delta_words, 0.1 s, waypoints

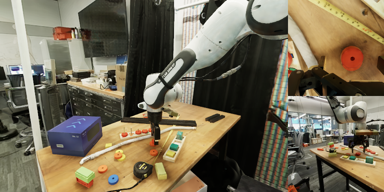R 45 410 656, 0 100 0, 10 0 -100, 82. Camera 432, -1 25 97, 100 3 0

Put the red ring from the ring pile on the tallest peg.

R right 1 up 1 near 2 tipaway 0 close 1
